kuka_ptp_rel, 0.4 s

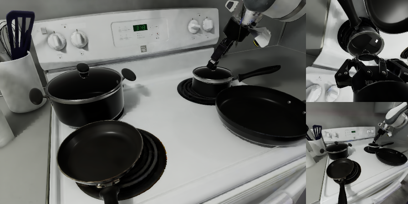R joints -17 15 20 -113 18 148 -43, 690 49 118, 35 24 -91, -49 87 5, 64. Camera 201 574 390, 74 -41 -54, -49 -87 -2

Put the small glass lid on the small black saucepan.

PTP_REL {A1 -0.14, A2 -0.74, A3 0.64, A4 -2.97, A5 2.61, A6 4.83, A7 -2.67}
GRIP(23.7)
